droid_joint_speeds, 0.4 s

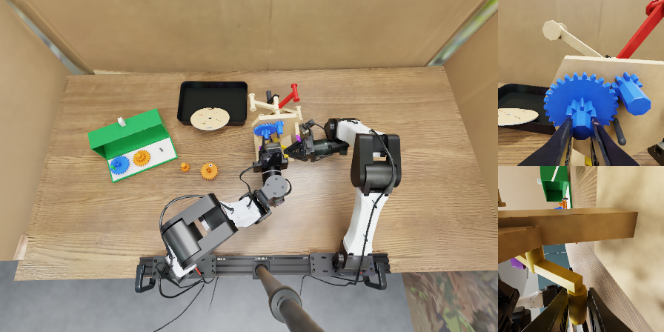R joints -2 134 84 -64 -76 -24, 367 -95 64, -7 97 -23, 1 -23 -97, 15. L joints -56 109 44 66 -61 -2, 359 -17 186, 100 8 0, 8 -100 5, 16. Camera 33 34 893, 33 1 -94, -1 -100 -1

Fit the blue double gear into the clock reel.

[0.00, 0.00, 0.00, 0.00, 0.00, 0.00, 1.00, 0.04, 0.02, 0.04, -0.02, 0.04, 0.00, 0.98]
